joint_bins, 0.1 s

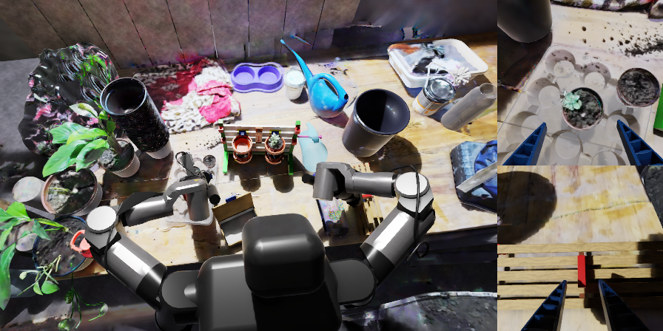R joints -89 -74 104 -117 -66 99 70, 304 -426 73, -1 -71 -71, -100 2 0, 36. L joints -73 68 -76 -127 38 82 -12, 445 228 88, 62 19 -76, 30 -96 0, 73. Camera 19 30 1137, 39 -2 -92, -9 -100 -2

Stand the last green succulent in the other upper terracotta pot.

128 128 128 128 128 128 128 89 129 126 127 134 127 124 130 182
